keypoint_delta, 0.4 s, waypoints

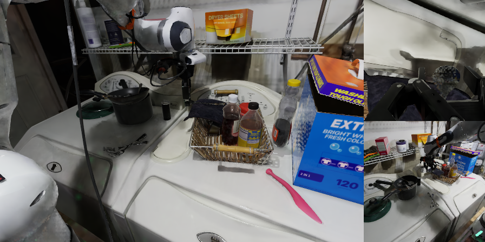R 0 338 732, 0 100 0, 8 0 100, 53. Camera 452, -4 51 86, 100 7 0

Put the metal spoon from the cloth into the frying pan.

R500500500504500543497500458
